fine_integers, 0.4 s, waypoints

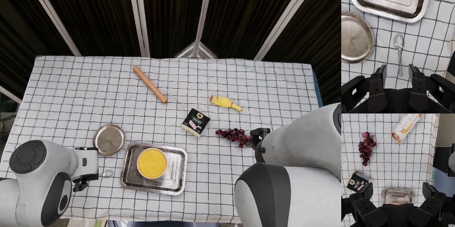R 331 -247 307, 1 2 -100, -100 0 -1, 85. L 306 254 118, 0 1 -100, -99 -16 -1, 39. Camera 250 -26 858, 36 0 -93, 4 -100 2
33145,-24684,30740,-22122,22063,107,8499,30591,25378,11783,-23908,20271,-4,3943

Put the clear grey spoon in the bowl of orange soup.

33145,-24685,30740,-22122,22063,107,8500,30281,25397,6979,-24276,19909,83,3307
